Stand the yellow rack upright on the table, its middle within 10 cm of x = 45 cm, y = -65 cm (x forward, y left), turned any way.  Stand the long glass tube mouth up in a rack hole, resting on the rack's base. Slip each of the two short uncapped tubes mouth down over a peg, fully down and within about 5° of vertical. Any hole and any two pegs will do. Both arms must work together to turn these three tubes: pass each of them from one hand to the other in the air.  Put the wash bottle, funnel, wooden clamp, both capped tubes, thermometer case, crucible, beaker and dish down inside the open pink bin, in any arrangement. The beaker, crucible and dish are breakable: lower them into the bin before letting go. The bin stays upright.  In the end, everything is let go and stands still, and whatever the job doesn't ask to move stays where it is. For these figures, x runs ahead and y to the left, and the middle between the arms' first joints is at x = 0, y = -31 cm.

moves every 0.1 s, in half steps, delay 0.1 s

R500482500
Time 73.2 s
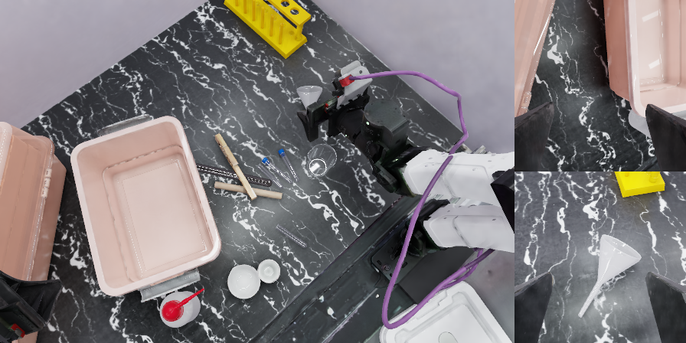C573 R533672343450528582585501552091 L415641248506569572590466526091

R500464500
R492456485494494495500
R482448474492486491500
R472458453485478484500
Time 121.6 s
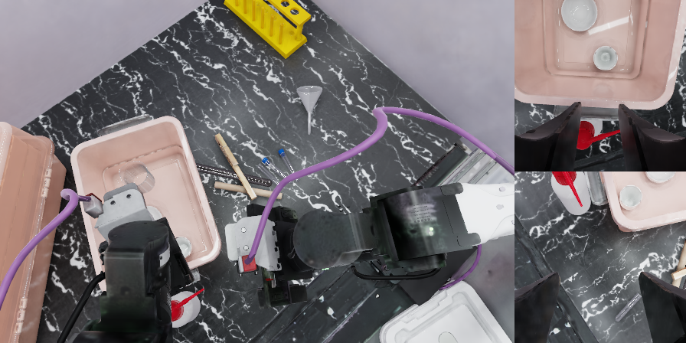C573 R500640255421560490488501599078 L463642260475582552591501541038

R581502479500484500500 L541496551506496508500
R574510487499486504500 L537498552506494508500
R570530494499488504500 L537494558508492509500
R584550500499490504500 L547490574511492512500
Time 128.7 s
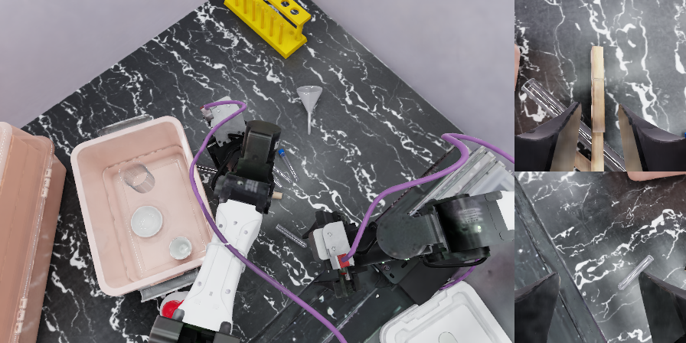C573 R523661257416552485482499598078 L485680318463564567587499549038

L498548496492500503500
L498546496492500503500
L498540499493500502500
L498522499
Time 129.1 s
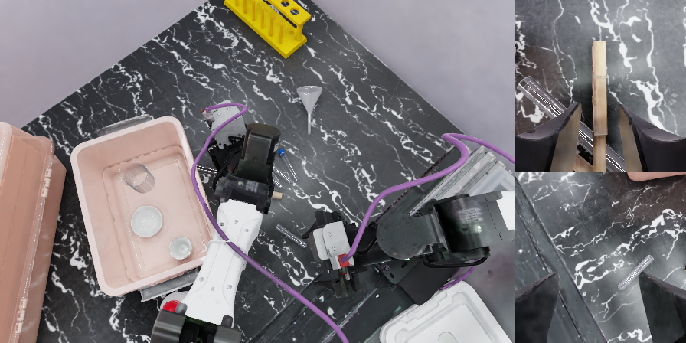C573 R523661257416552485482499598078 L485685317463566566587501549038

hold
L500492503
L502490504
L500492503
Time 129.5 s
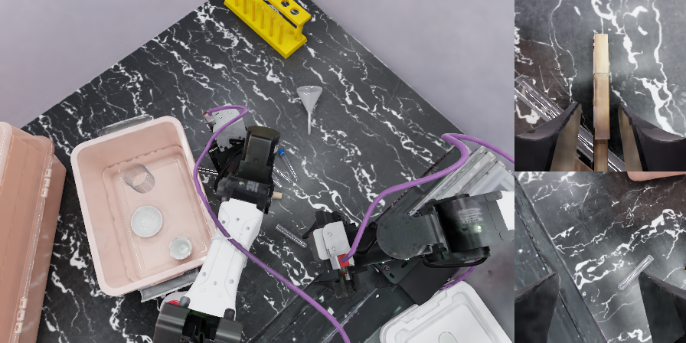C573 R523661257416552485482499598078 L485688317463567565587502549038

L500492503
L500492503
L500492503
L500492503
L500492503
L500492503
L500492503
L500492503
L500492503
L500494503
L500494500
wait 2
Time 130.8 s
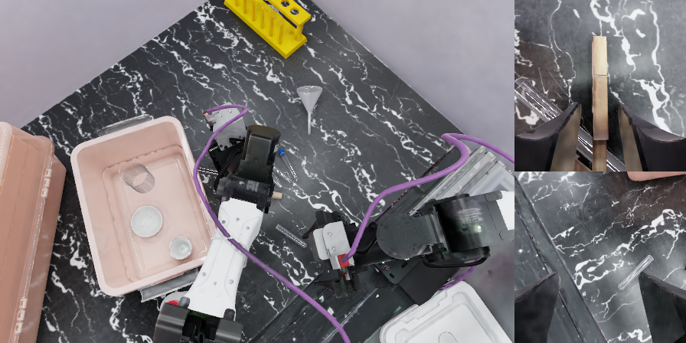C573 R523661257416552485482499598078 L485687317463566565587501549038

hold
L500498500500500500462
L498498499500500500462
L500498500500500500476
L500498494497502500489
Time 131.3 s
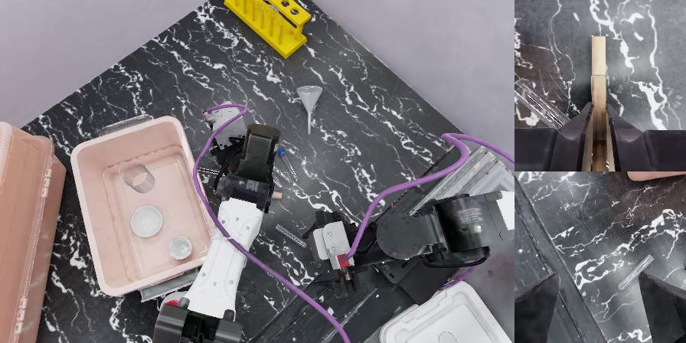C573 R523661257416552485482499598078 L485686318463566566587501549012

L500498494497502500489
L500498494497502500489
L500498494
L500498494
L500498494
L501498496
L501498496
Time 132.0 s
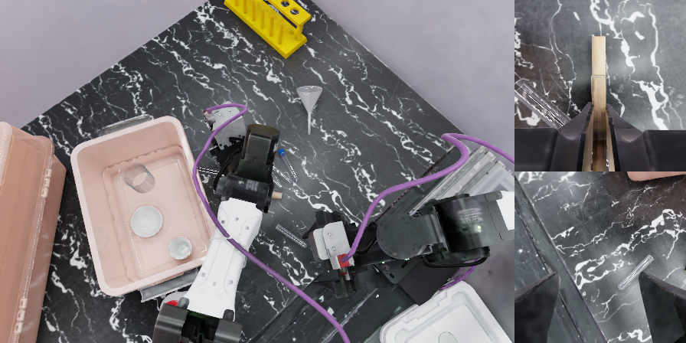C573 R523661257416552485482499598078 L485686318463566565588501548012

L501496498
L501496498
hold
hold
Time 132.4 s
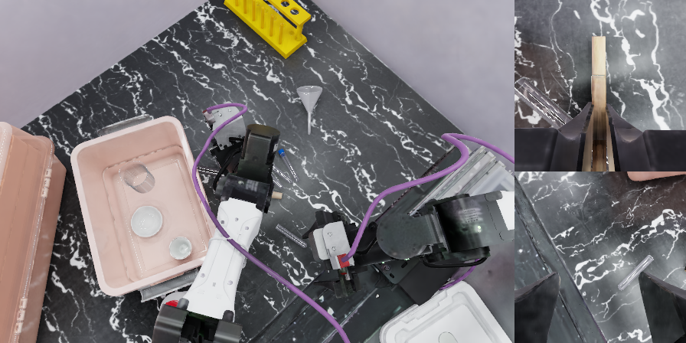C573 R523661257416552485482499598078 L485686317463566565588502548012

hold
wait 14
R501482498 L500486500
R500466500 L500472500
R493464518500506494500 L498442509503498500490
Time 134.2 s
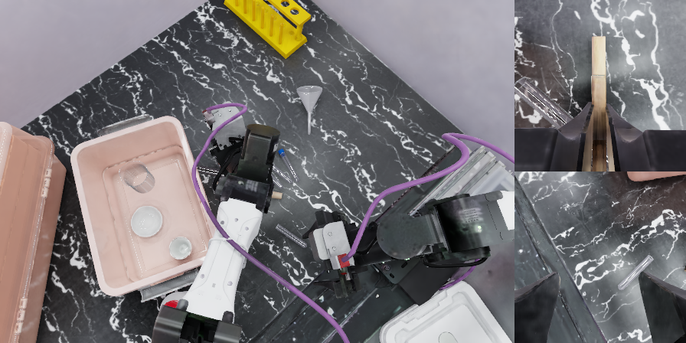C573 R523660257415551485482498598078 L485686317463567565588502548012

R487476539499512486500 L497414521508498499490
R492498540501512483500 L498408527511498499490
R495530549501514474500 L490400533515498497490
R498546548499512473500 L480404533514498499490
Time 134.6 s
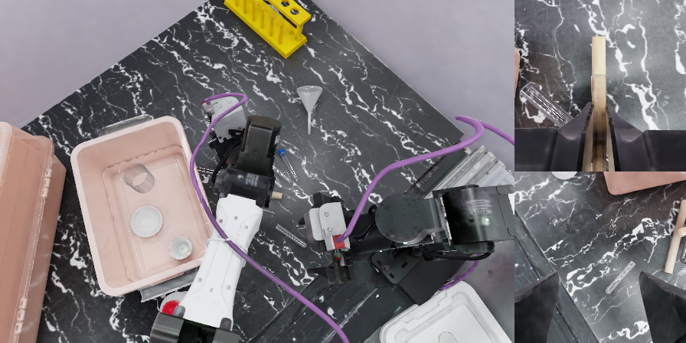C573 R520654263415552491489499599078 L486678319463565566588500548012

R495550559496514473500 L472400539514498499490
R495534546497512482500 L476420532511498499490
R496528539499510483500 L472422526510500501490
R494522537499510486500 L470432519504500501490
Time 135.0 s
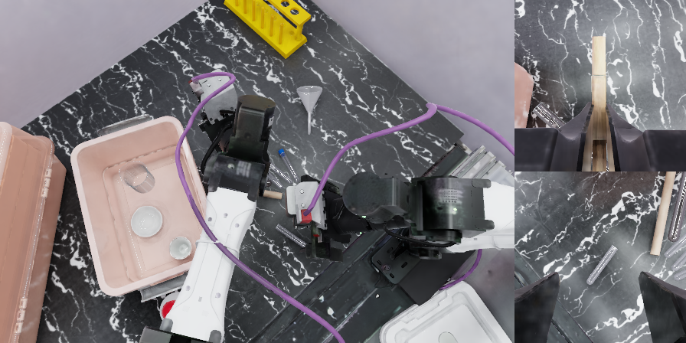C573 R519662272423564499499501600078 L483665325463560571587495549012

R491528550500516482500 L466422521506502502490
R495524543500514484500 L472432521507500501490
R492526546499512486460 L461450509502502501490
R489528553497514485460 L453462494492504503490
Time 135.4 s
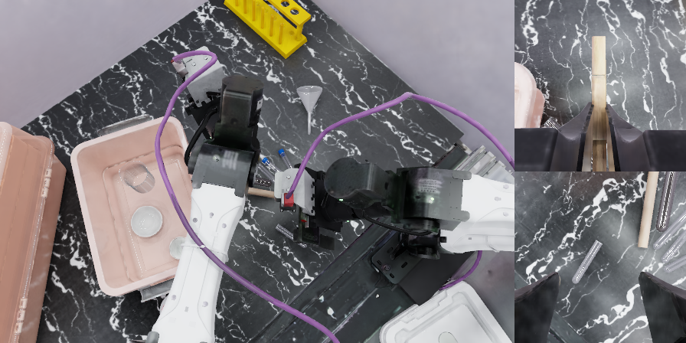C573 R519666278429570504507501600072 L478652328463556574587492549012

R486536569497518482460 L442448490492508503490
R471536565497514479486 L432440478490510502490
R458528556498508480491 L427450462485514503490
R446522551501504480500 L429456445479516503490
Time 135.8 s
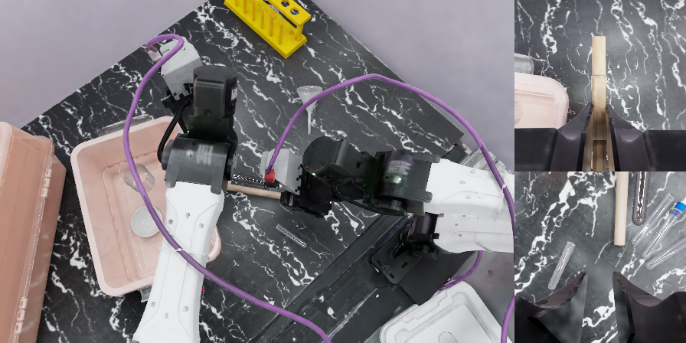C573 R516672288439579509517502599026 L470647326463559572588496548012

R460512537502502488500 L455462457485514503490
R475518526504502493500 L470476446486520498490
R487526518504502493500 L481494433485528495490
R484532515504504493500 L479504419485532493490
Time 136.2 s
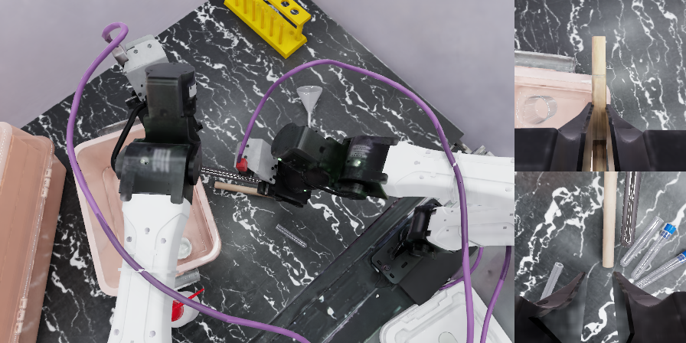C573 R510674292444582508517502599026 L461642318467564569590500543012

R488528514504504493500 L479504427494534492490
R492514509 L484506439502534491490
R495502509 L494522448502538491490
R498500506 L501544464505538494490
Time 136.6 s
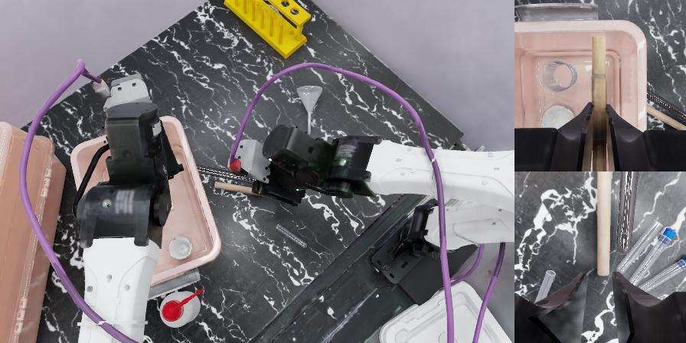C573 R508678294446584510518500598026 L456646302478572565595501532012

L501558480507536495490
L499568489510534498490
L500568513518530500490
L500564531527526502490
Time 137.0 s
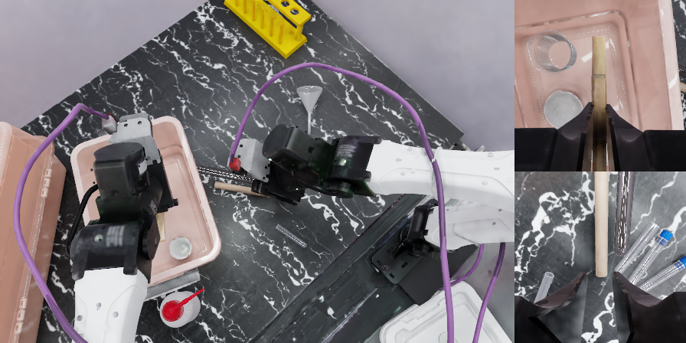C573 R508678294446584511519499598026 L455659293489576564598499518012

L501560548534522503490
L501530551531518503490
L499530557534514503490
L499538557533512504490
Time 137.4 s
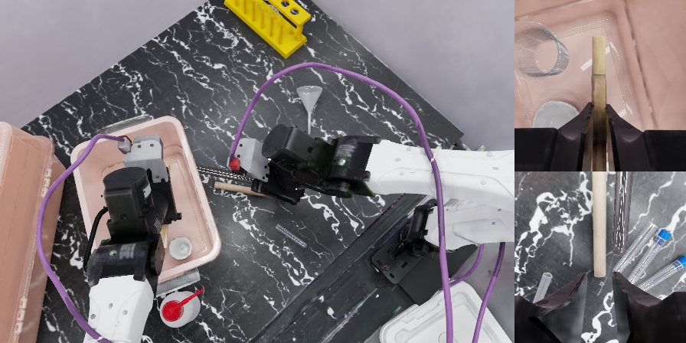C573 R508678295447584511519499598026 L456670293494571570600499509012

L500560550529510503490
L500560540521508503490
L500550537517506501490
L501536533516506500490
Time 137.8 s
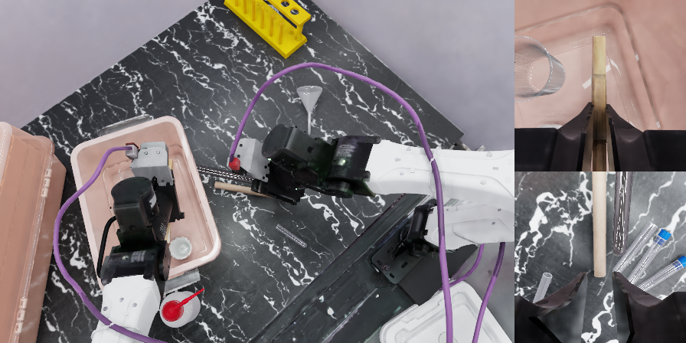C573 R508678295447584511519499598026 L456677296495564577600500506012

L501532530513504500490
L502538523508504499490
L501540517504504498490
L502538513
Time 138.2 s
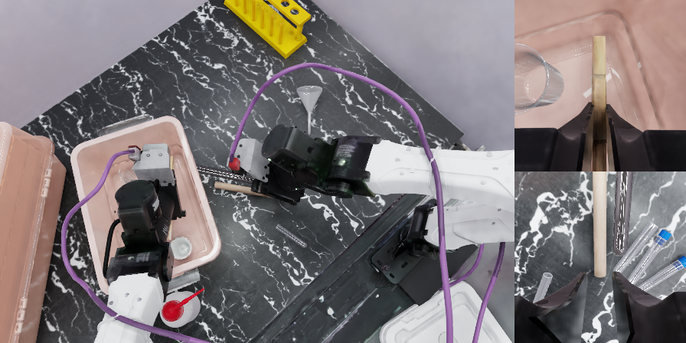C573 R508678294447584511519499598026 L455679299495559580600501506012

L502538513
L504540511
L502542510
L503538508
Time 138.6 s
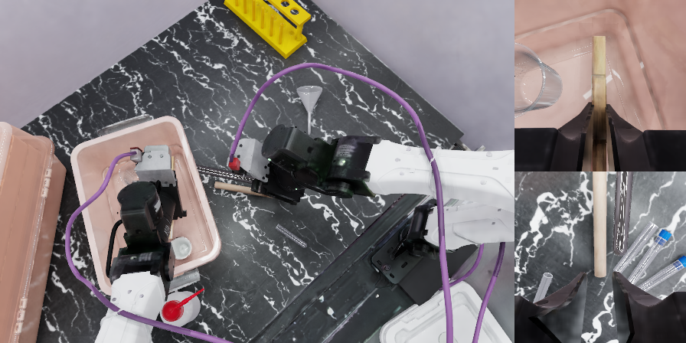C573 R508678294447584511519499598026 L455681299495559581600501506012

L503532508
L502526510
L502524510
L503526508
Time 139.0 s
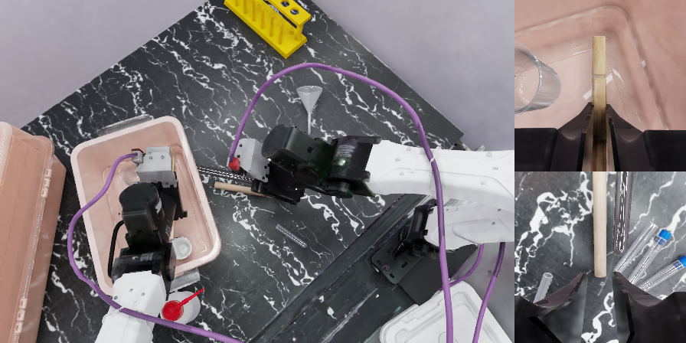C573 R508678294447584511519499598026 L455682299495558581600501506012

L503526508
L503524505
L502510504
L499498504
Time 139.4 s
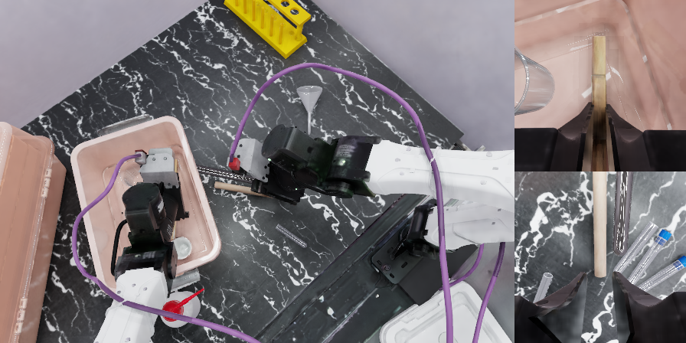C573 R508678294447584511519499598026 L456686300496560580600500505012

L498492506
L497496503
hold
hold
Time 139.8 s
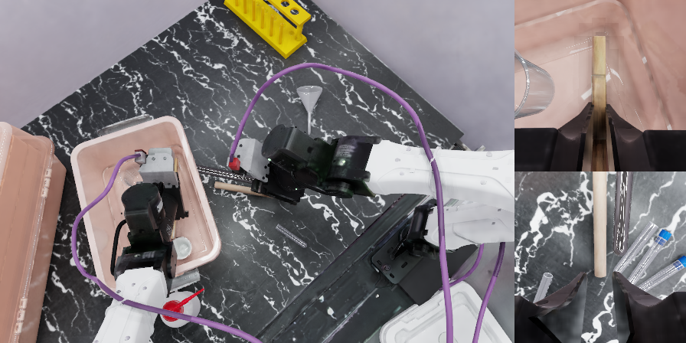C573 R508678294447584511519499598026 L456686300497559581600500504012

hold
L500498500500500500537
L500498500500500500537
L500498500500500500532
hold
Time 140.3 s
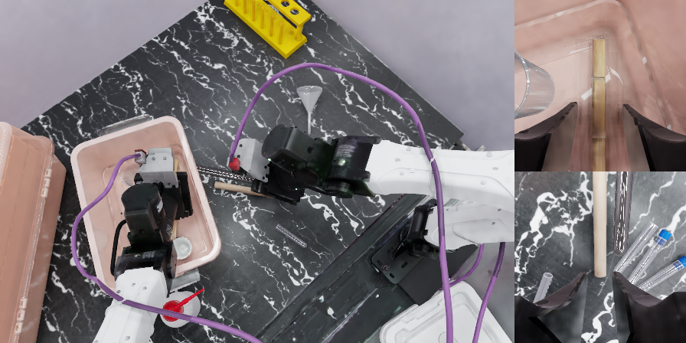C573 R508678294447584511519499598026 L456686300497559581600500504046

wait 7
R498506499
R500512497
R500514497
R498516499
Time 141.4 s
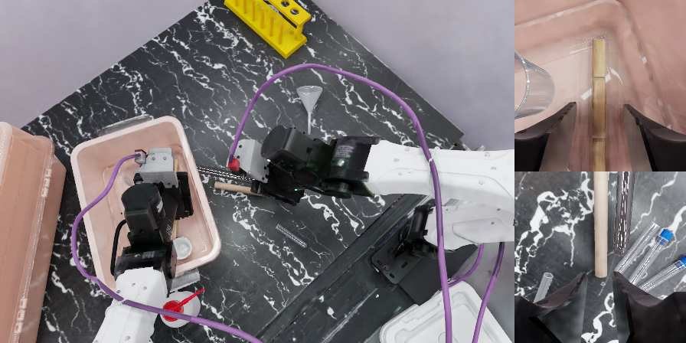C573 R508679294447584511519499598026 L456686300497559581600500504047

R498520499
R501524498
R504528498
R508534497
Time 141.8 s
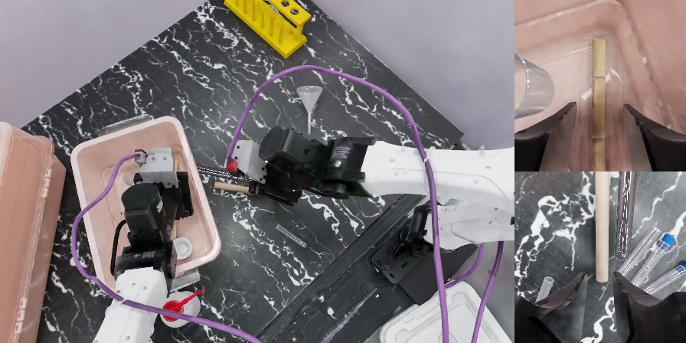C573 R507679294446584511519499598026 L456686300497559581600500504047

R508534497
R508534497
R508532499
R508532499
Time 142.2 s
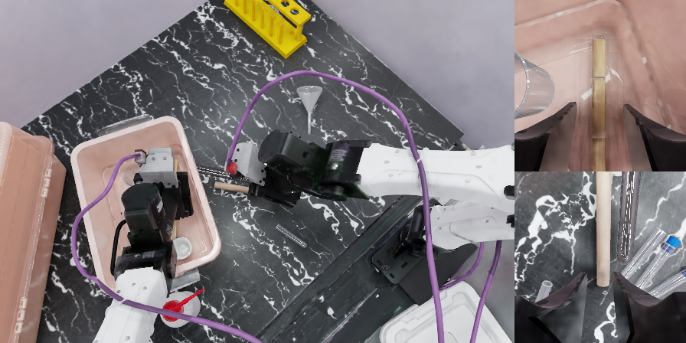C573 R507682294446584511518499598026 L456686300497559581600500504047

R510532498
R511534499
R511530499
R511530499
